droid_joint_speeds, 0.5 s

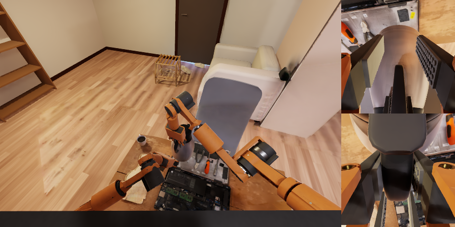R joints 154 -107 -128 -54 14 108 68, 508 -41 248, 21 -13 -97, -50 -87 1, 21. L joints -96 -100 155 -100 17 85 147, 444 -3 196, 46 -27 -85, 50 86 -1, 37. Torso joints 120. Base. Camera 55 1 928, 71 0 -70, 0 -100 0

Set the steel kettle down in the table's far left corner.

[0.00, 0.00, 0.00, 0.00, 0.00, 0.00, 0.00, 1.00, -0.07, -0.07, -0.03, 0.14, -0.03, -0.03, 0.01, 0.47, 0.000, 0.000, 0.000, 0.000]
